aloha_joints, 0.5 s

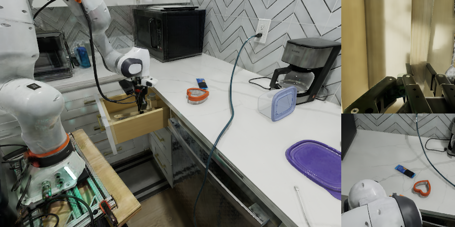R joints 23 14 -8 -140 10 148 20, 436 118 -125, -13 2 -99, 24 97 -1, 23. Camera 29 -605 418, 54 62 -57, 74 -67 -2
[0.393, 0.252, -0.134, -2.449, 0.167, 2.581, 0.343, 0.26]

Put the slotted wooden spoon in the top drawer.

[0.429, 0.311, -0.129, -2.547, 0.153, 2.864, 0.390, 0.00]
